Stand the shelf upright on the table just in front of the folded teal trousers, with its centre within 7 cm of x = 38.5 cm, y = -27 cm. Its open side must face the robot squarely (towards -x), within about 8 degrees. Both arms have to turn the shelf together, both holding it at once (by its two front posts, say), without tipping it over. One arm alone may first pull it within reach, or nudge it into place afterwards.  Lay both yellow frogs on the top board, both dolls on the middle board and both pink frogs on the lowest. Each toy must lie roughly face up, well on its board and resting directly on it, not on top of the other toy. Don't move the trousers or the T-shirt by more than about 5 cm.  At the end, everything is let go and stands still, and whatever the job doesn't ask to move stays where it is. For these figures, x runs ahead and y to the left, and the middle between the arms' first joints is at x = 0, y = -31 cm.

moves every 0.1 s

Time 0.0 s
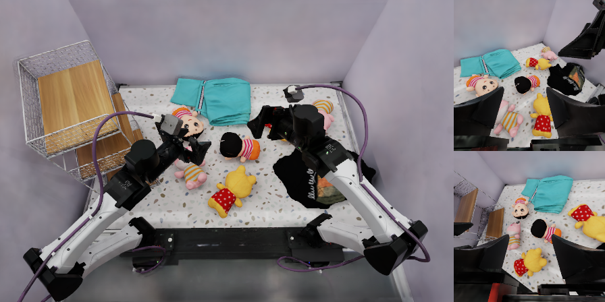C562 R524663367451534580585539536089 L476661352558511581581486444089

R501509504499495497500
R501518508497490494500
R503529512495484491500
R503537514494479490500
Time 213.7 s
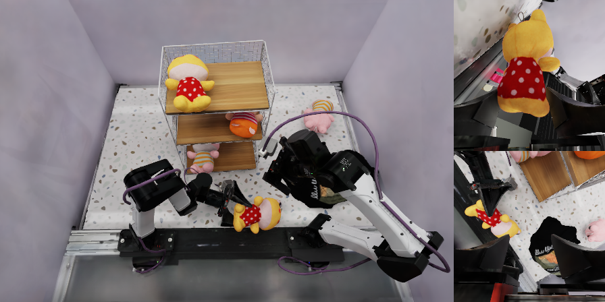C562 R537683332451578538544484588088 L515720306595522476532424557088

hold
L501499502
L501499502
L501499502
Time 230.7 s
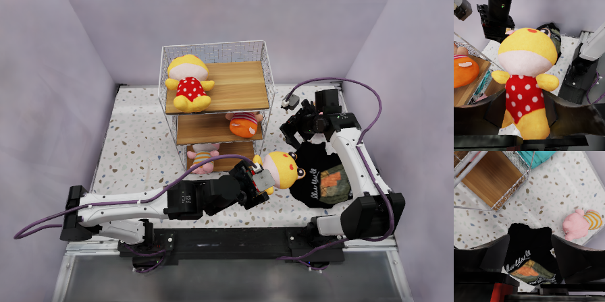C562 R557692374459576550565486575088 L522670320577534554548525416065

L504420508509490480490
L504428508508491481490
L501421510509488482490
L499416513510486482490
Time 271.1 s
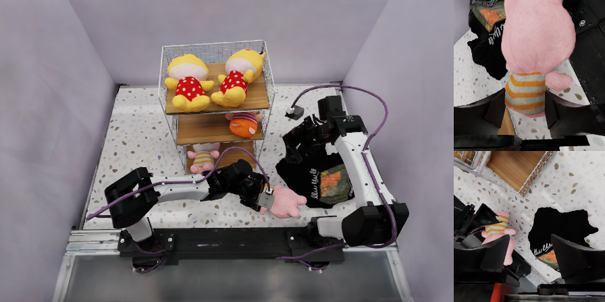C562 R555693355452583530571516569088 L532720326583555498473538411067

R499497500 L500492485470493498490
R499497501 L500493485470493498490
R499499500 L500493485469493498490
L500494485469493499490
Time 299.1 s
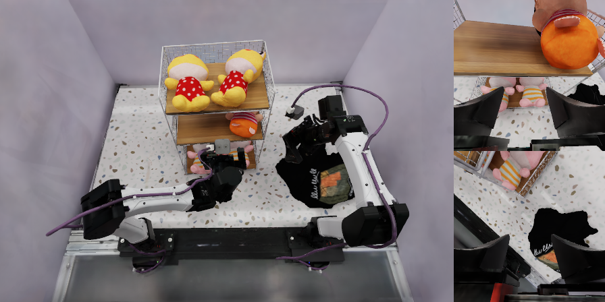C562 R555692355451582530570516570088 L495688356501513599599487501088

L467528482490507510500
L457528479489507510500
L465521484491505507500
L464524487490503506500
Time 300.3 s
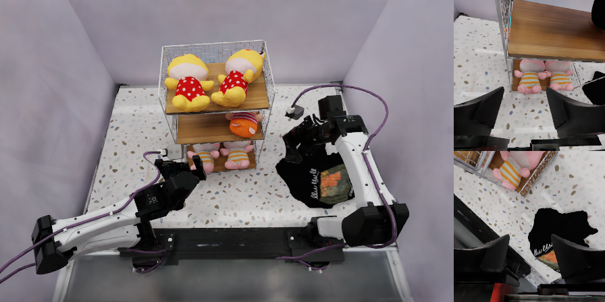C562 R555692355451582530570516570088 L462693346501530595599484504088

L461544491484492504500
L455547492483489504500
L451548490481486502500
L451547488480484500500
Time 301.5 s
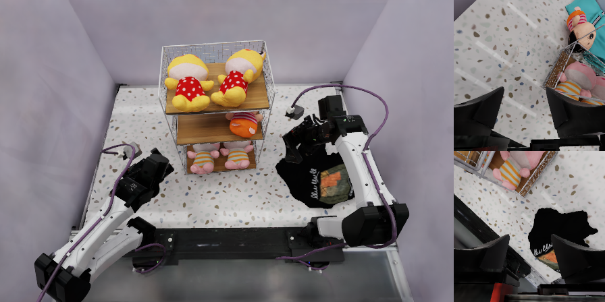C562 R555692355451582530570516570088 L430708345467563570578476558088

L493506517486482482500
L498505526488485481500
L501504534490488480500
L505504532492491482500
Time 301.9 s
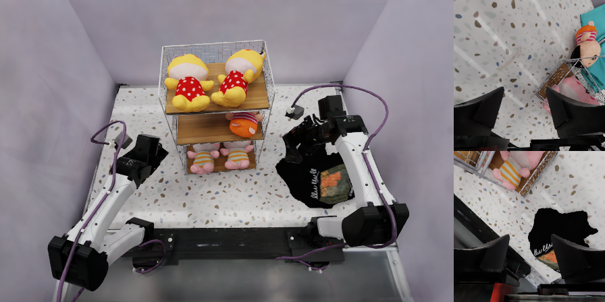C562 R555692355451582530570516570088 L426707353466575557561472574088

L507504537495495483500
L509500541498497483500
L508500547499498484500
L506503538499498487500
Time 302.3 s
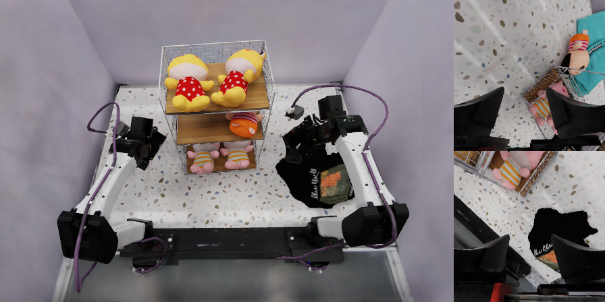C562 R555692355451582530570516570088 L427706365473580553553466578088

L507504539501500488500
L508505540502502488500
L506504548502502488500
L505505541502502490500
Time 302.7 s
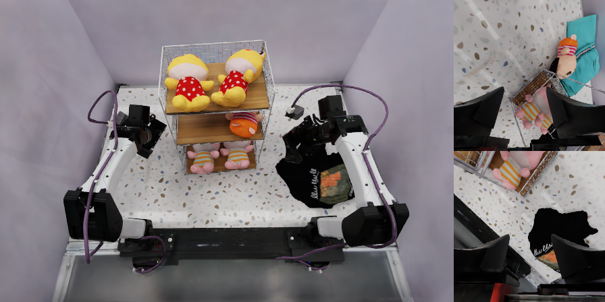C562 R555692355451582530570516570088 L428706375480582554549461578088

L507506541502504490500
L508507541503505490500
L508508549504506490500
L506509541503505492500
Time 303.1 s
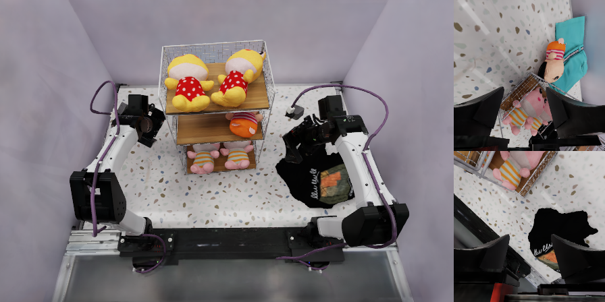C562 R555692355451582530570516570088 L429707389489581557547454575088

L508511540504507493500
L509510542505508493500
L510510549506510493500
L508511541504508494500
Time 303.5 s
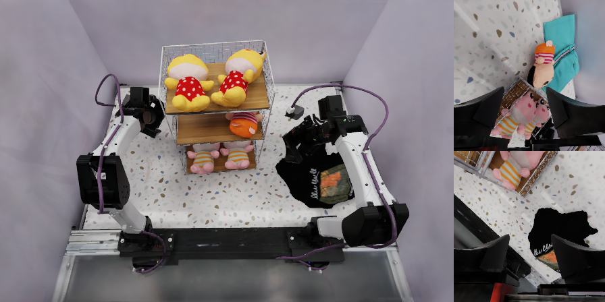C562 R555692355451582530570516570088 L432708399495580560547449572088

L510514539505509494500
L512515539505510495500
L514516544506511495500
L512516538506510496500
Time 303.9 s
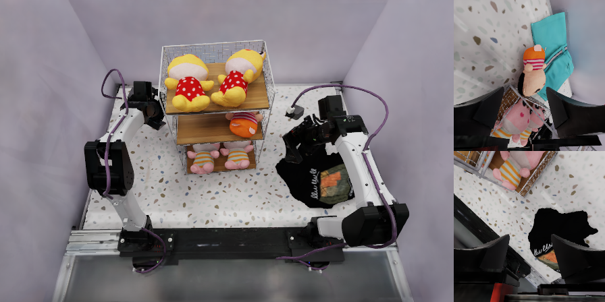C562 R555692355451582530570516570088 L435712412503577564550443566088

L513518531505510496500
L512517524504509497500
L512514524504508497500
L510515522504507498500
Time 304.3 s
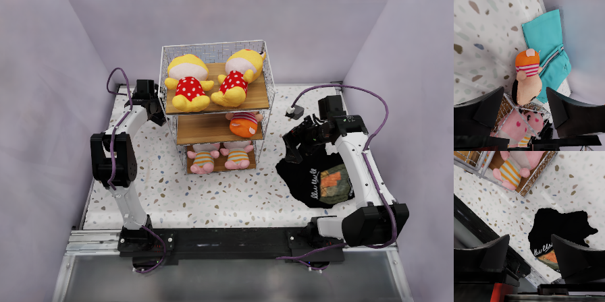C562 R555692355451582530570516570088 L437714418507575566551440562088

L510515517503506498500
L510514514502506499500
L511513513502506499500
L511512513502506499500
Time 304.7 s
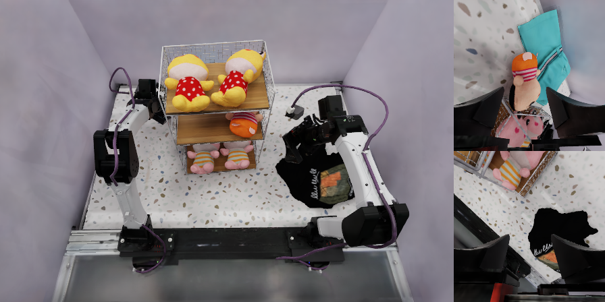C562 R555692355451582530570516570088 L438717422509573567552439560088

L511513512502506498500
L511514511501506498500
L510514509501506499500
L509512506501505499500
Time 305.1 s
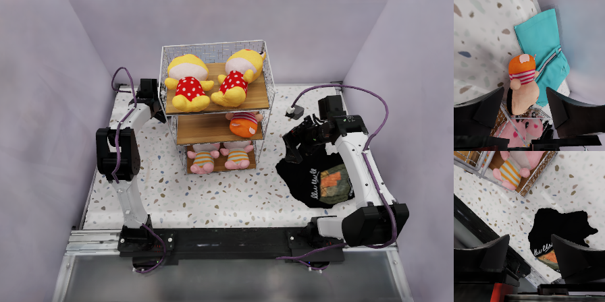C562 R555692355451582530570516570088 L439718424510573568552438558088

L508511504501505499500
L507510503501505499500
L506510503500505499500
L506511502500504499500
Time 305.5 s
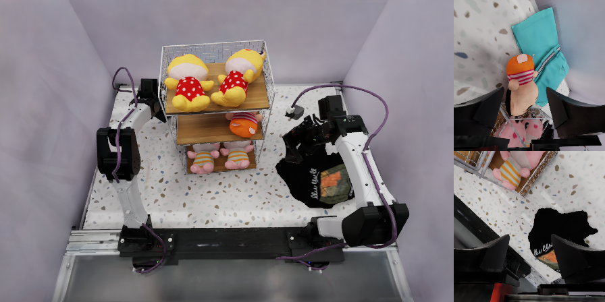C562 R555692355451582530570516570088 L440718425512572569553437557088

L505511501499504499500
L503507501
L502503500
hold
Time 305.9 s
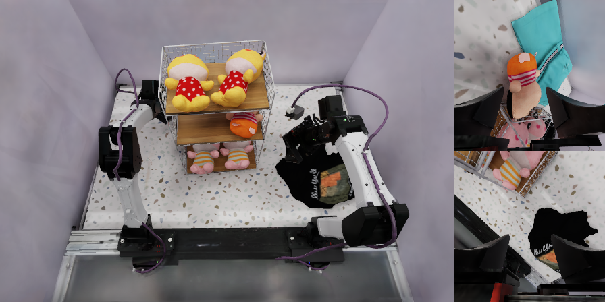C562 R555692355451582530570516570088 L441721425514572567554437556088

L500498501
L499498501
L499498501
hold
hold
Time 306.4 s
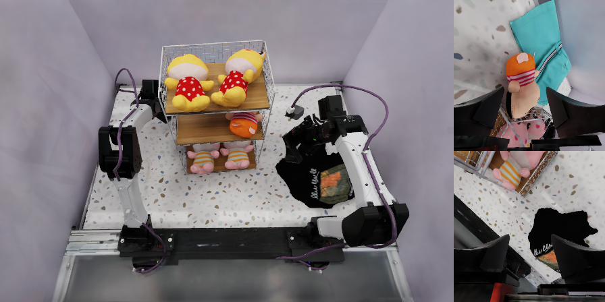C562 R555692355451582530570516570088 L441720425515572568554437555088

hold
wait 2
L505510504496501502500
L510519510492502503500
L514527513492502503500
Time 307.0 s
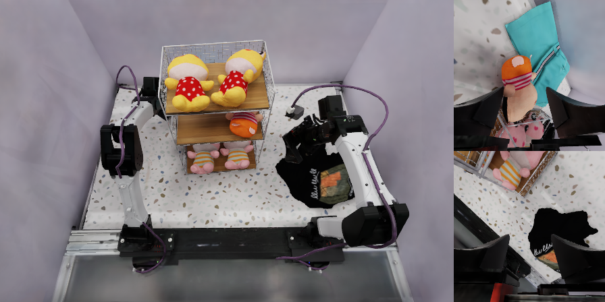C562 R555692355451582530570516570088 L443721430515572568555437555088

L515534508492502502500
L511534501492501502500
L506526501495499502500
L503517504497499502500
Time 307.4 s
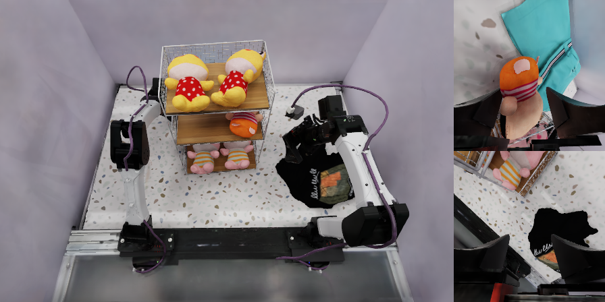C562 R555692355451582530570516570088 L447730431517576562557441557088

L502512504
L502510506
L502510503
L502511502
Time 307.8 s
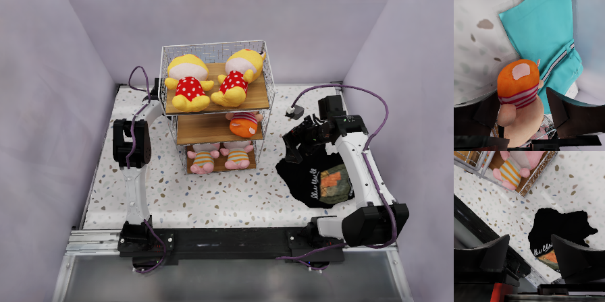C562 R555692355451582530570516570088 L448732433517577562557441557088

L502511502
L502509503
L501507503
L501505503
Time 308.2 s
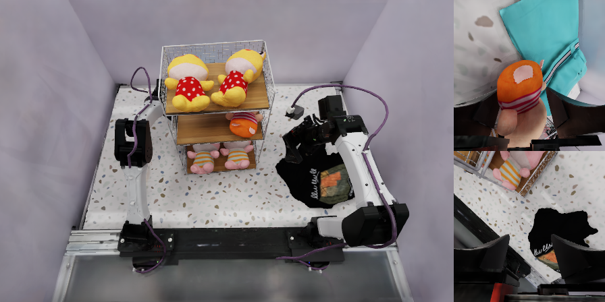C562 R555692355451582530570516570088 L449735433516577561558442558088

L501503503501498500460
L500502503501498500460
L500503502500498500460
L500503502500498500460
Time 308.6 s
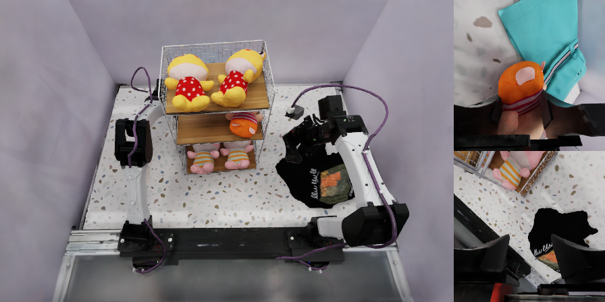C562 R555692355451582530570516570088 L449735434516577561558442557055

L500503501500498500460
L500502501500498501460
L500502501500498501460
L500502501
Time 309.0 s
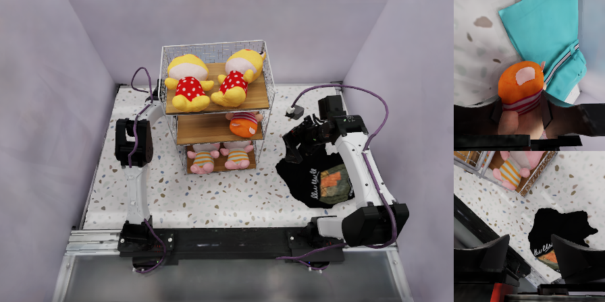C562 R555692355451582530570516570088 L449735434515577562557442558054

L499502501
hold
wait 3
L497488501
L495474501
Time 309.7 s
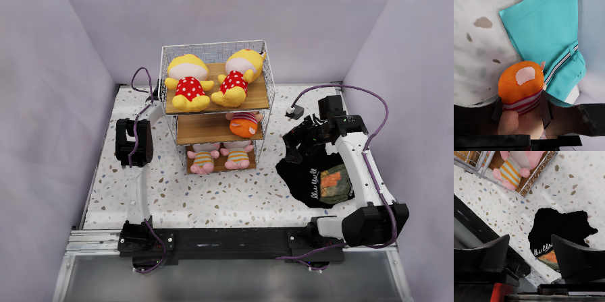C562 R555692355451582530570516570088 L449735434515577562557442558054

L485457501501500503490
L477444500501501505490
L464446495501502509490
L455448492501503512490
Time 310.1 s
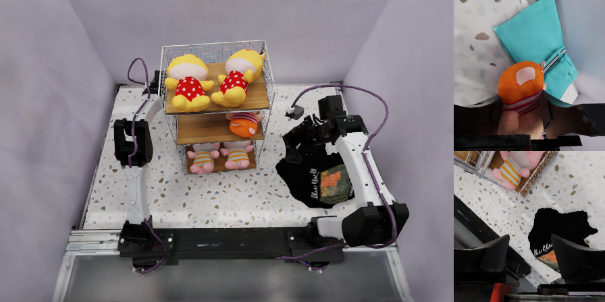C562 R555692355451582530570516570088 L445726437511577563560444558054

L448452488502503515490
L457457488502503513490
L459455487503504514490
L459453487503505515490
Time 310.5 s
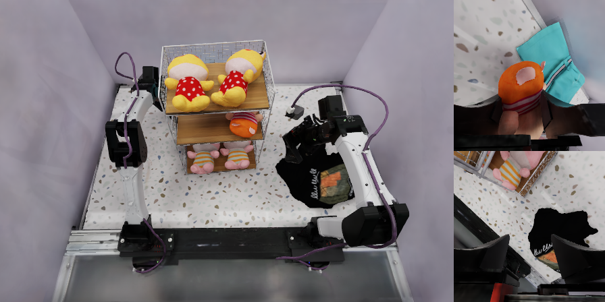C562 R555692355451582530570516570088 L432722435502579561567454558054

L454452486503506517490
L462455487504505513490
L457455485503505514490
L456457482502505515490
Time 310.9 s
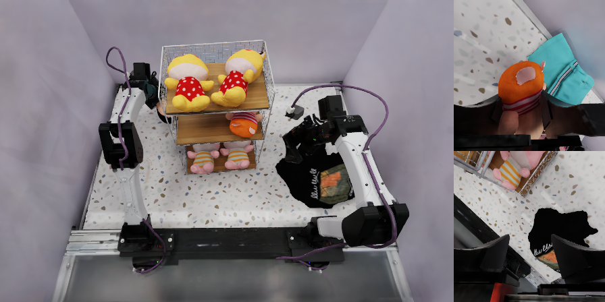C562 R555692355451582530570516570088 L422717433494578562575463555054

L452458479501506518490
L463461482501505514490
L461461479500506515490
L460462476499507515490
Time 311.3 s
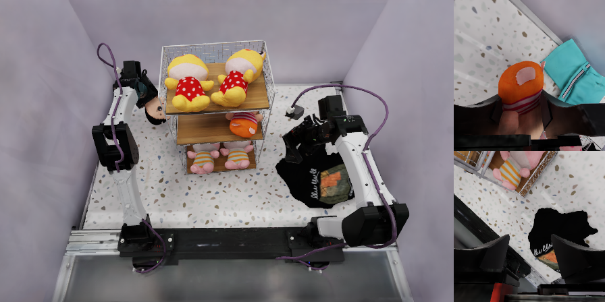C562 R555692355451582530570516570088 L412713430486578561581474552054

L456461473498508517490
L452459469497508518490
L451459465496509518490
L456463464495509518490
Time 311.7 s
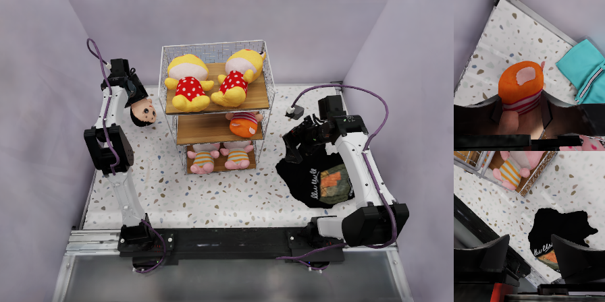C562 R555692355451582530570516570088 L399707425478577559587489548054

L458467460492511517490
L460471457490512517490
L465477457489511515490
L466479453487512515490
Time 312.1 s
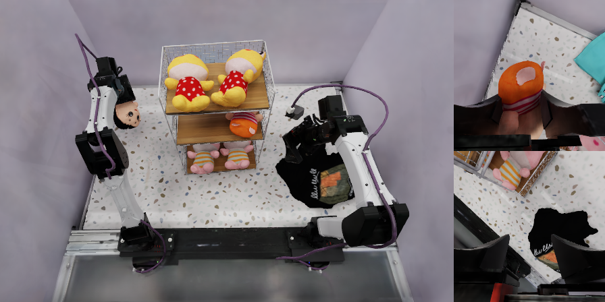C562 R555692355451582530570516570088 L388702418471577556592505540054

L468479449486514515490
L474482452487513512490
L476482449485515512490
L477482446484516511490
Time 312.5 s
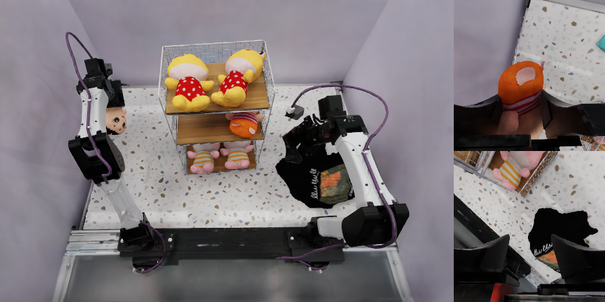C562 R555692355451582530570516570088 L380698409468580551594520528054

L484486453486514509490
L486487449484516508490
L489488447483518507490
L493490442481521506490
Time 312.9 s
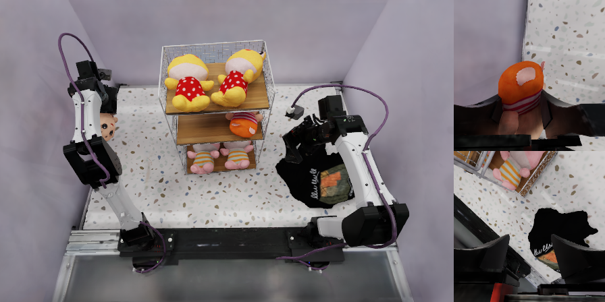C562 R555692355451582530570516570088 L376696399467583545594531511054

L496491438480523504490
L503493439480525502490
L509495441480527499490
L516499442480527497490
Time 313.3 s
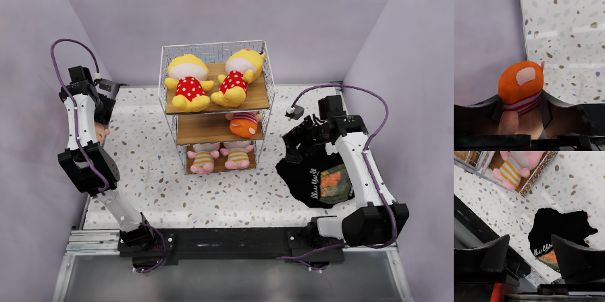C562 R555692355451582530570516570088 L374695388470588537593536490054

L520502443480528495490
L525505444481528492490
L528505445482527490490
L531506446483527489490
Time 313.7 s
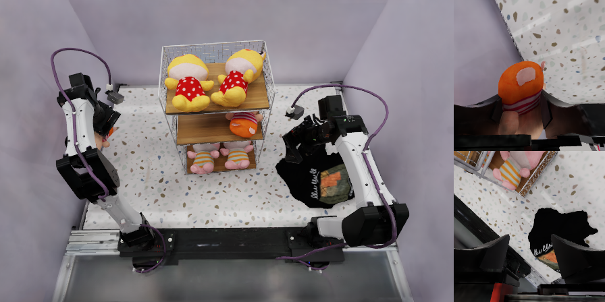C562 R555692355451582530570516570088 L379696376482594527587529460054

L534507446483527487490
L538509446483526486490
L541509447483526484490
L545511446483526483490
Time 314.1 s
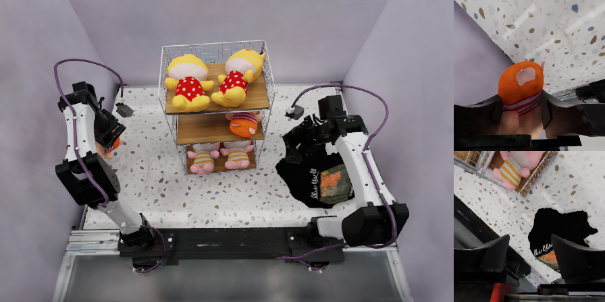C562 R555692355451582530570516570088 L386699365495598517577515438054

L548511446483526482490
L552511446484526480490
L553510447484525479490
L542505456488518483490
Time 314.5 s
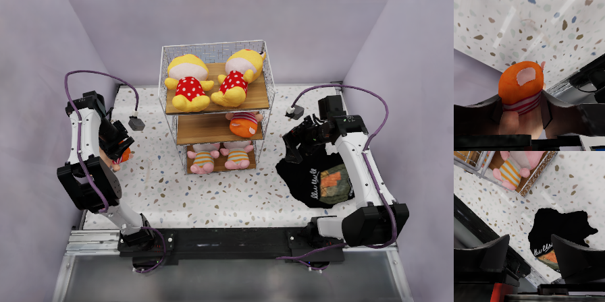C562 R555692355451582530570516570088 L395703357507600506564500423054

L541505455487517482490
L543506452486517482490
L539505455487514483490
L542506452486515482490
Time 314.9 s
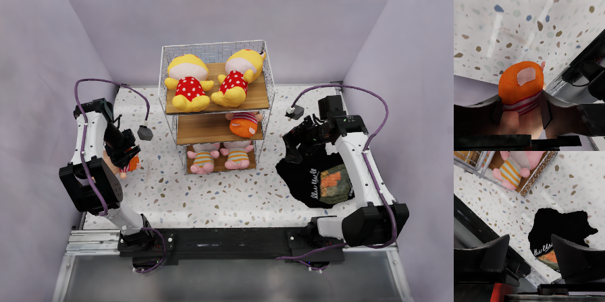C562 R555692355451582530570516570088 L404707350518598494550486414053

L543506451485515481490
L539505453486513482490
L541507450485514481490
L541508448484514481490
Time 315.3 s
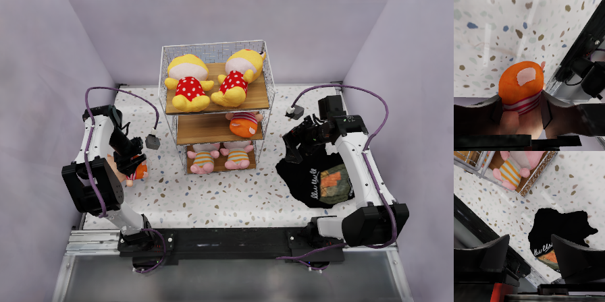C562 R555692355451582530570516570088 L410710345525596484538476411053

L538506450485512482490
L538509450484511482490
L536512450484511483490
L534512451484509484490
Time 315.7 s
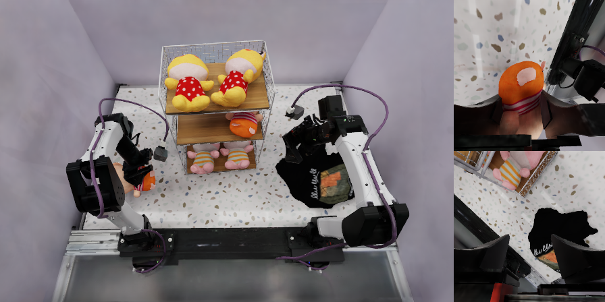C562 R555692355451582530570516570088 L418716336531590471523463410053

L529518458487508485490
L524521466489505487490
L520522470490503489490
L517521475491501490490
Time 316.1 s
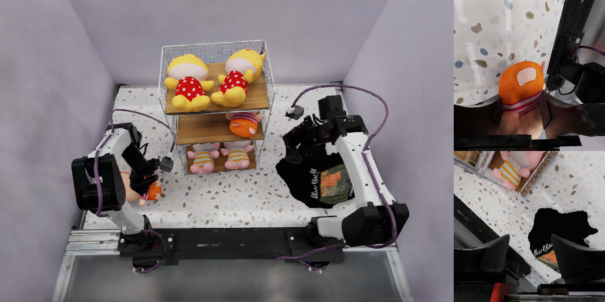C562 R555692355451582530570516570088 L423725330534586462513456411053

L515517478492500491490
L513514479493499492490
L513511479492499492490
L513506478492499492490
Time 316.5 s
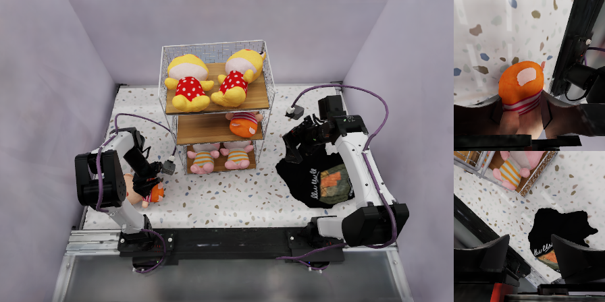C562 R555692355451582530570516570088 L423732330534586462512456411053

L513503477491499492490
L513502475491499492490
L513502474491498492490
L513503474490498492490
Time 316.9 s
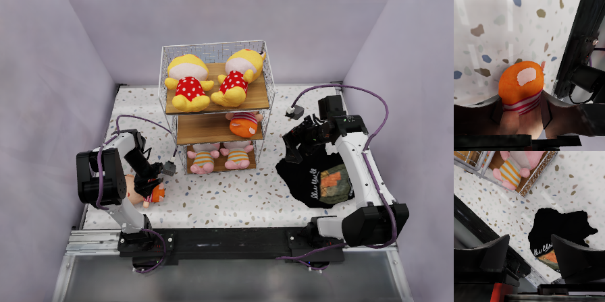C562 R555692355451582530570516570088 L423735331534586463511457410053

L513502474490498492490
L513500474490498492490
L513498474491498493490
L513497474491498493490
L513497474491498493490
L513497474491498492490
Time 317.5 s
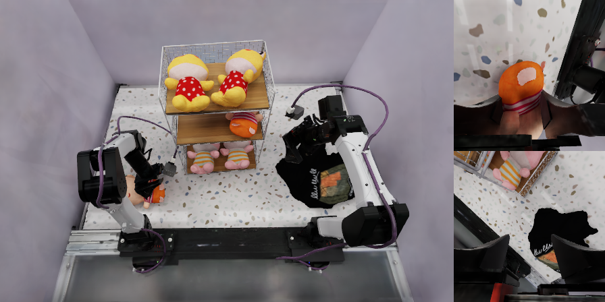C562 R555692355451582530570516570088 L423736331534586463511457410053

L513497475491498492490
L512496477491498493490
L512496479492498493490
L512495479492498493490
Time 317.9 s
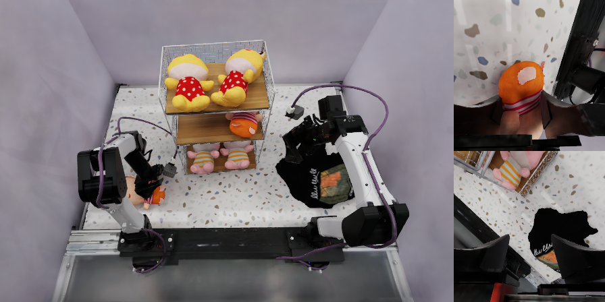C562 R555692355451582530570516570088 L423736330535586462511456411053

L512495479492498493537
L512495479492498493537
L512495479492498493534
L508494484494499495500
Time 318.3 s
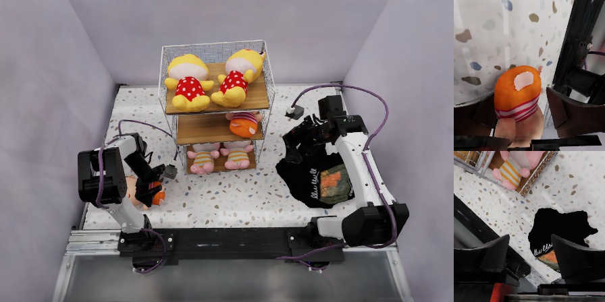C562 R555692355451582530570516570088 L425736327538583460511453412088

L505494489495500497500
L502495493497500498500
L500496496
L497486505
